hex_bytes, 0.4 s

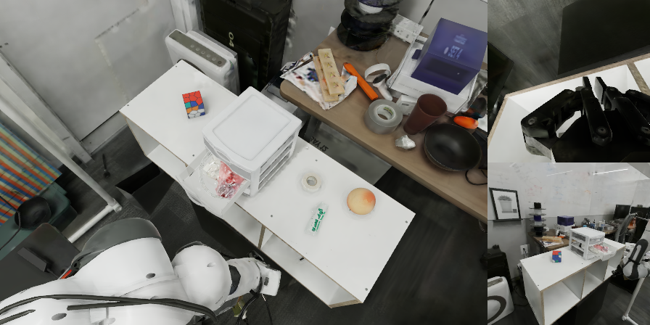R 79 1069 152, 35 92 19, -47 0 88, 14. Camera 1142, 0 89 45, 100 0 0

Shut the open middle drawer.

7CC9F228F79880F70AF4F
